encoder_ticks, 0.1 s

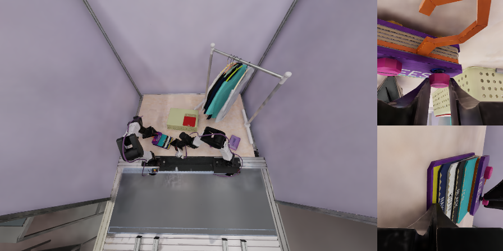R joints 65 121 50 38 -32 -99, 153 170 17, -19 88 -44, 9 47 88, 0. L joints 20 81 48 -55 16 -83, 233 308 67, 11 -25 -96, 97 23 5, 23. Camera -164 -15 962, 47 3 -88, 1 -100 -3
2785,3422,2619,2480,1680,923,0,2280,2975,2590,1422,2227,1106,23

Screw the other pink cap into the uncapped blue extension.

2787,3417,2623,2453,1688,928,0,2243,3106,2707,1319,2170,1417,7
